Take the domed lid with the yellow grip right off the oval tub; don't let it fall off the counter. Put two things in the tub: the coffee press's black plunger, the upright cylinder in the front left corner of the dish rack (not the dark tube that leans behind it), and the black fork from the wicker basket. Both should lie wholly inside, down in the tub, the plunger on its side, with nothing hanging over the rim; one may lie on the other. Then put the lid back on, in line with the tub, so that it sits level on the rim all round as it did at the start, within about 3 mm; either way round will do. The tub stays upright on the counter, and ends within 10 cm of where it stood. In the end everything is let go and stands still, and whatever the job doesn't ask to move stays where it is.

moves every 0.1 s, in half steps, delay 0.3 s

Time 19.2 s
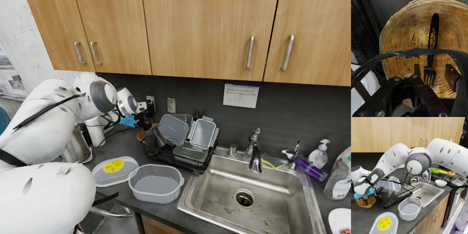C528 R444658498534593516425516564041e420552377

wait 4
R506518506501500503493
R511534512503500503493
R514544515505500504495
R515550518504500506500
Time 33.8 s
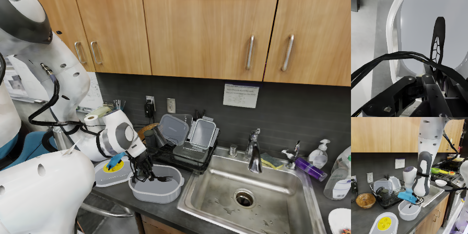C528 R463653389533594494519500598014e409497344

R501556503
R501548503
R501540503
R501534504
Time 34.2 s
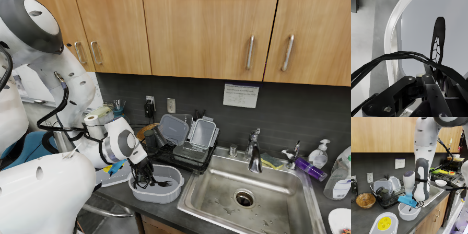C528 R464661389533594494518500598014e409503350

R499528504
R499522504
R497522501
R497522501
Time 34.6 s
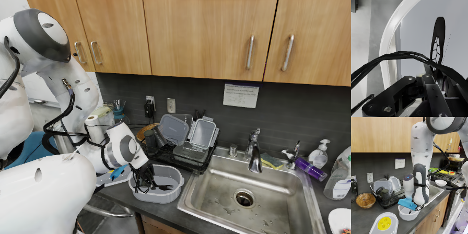C528 R464667389534594493518501598014e408508355

R497522501
R497520501
R497514501
R497508501
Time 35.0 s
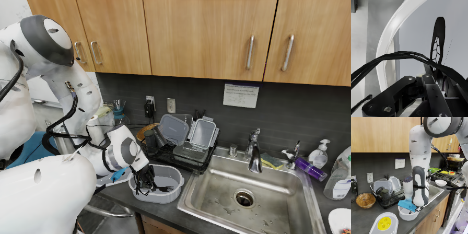C528 R464670389534594493517501598014e408510357

R497504501
R496502501
R496502501
hold
